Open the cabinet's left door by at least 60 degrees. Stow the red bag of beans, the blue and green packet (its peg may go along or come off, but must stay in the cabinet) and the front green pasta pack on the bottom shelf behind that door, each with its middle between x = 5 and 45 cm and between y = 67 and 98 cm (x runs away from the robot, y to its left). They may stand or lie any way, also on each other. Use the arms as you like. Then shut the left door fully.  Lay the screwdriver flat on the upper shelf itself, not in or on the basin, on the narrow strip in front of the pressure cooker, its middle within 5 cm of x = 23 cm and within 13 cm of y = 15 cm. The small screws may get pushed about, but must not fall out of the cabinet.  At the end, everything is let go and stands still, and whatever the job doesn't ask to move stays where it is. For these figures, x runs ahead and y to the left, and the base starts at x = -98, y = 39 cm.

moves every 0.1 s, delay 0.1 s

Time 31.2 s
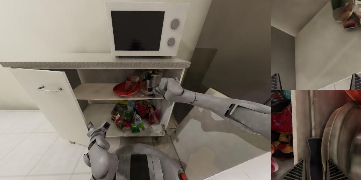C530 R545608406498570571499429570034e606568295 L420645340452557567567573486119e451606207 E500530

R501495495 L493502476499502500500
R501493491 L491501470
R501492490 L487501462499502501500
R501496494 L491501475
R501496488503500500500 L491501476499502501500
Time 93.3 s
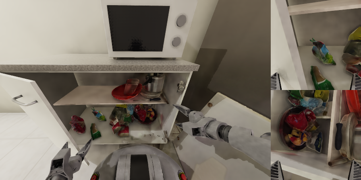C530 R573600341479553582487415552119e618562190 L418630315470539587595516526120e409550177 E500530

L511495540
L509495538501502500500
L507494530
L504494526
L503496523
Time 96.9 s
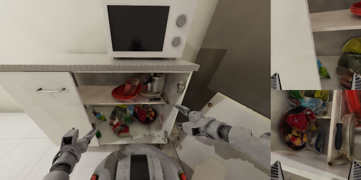C530 R573600341479553582487415552119e618562190 L424615327473538588596516523120e406554181 E500530

hold
hold
hold
hold
hold
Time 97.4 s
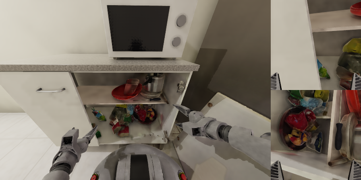C530 R573600341479553582487415552119e618562190 L424615327473538588596516523120e406554181 E500530

hold
hold
hold
hold
hold
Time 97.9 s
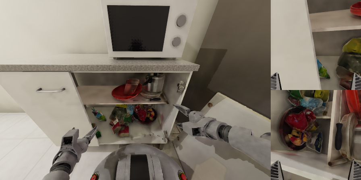C530 R573600341479553582487415552119e618562190 L424615327473538588596516523120e406554181 E500530

done
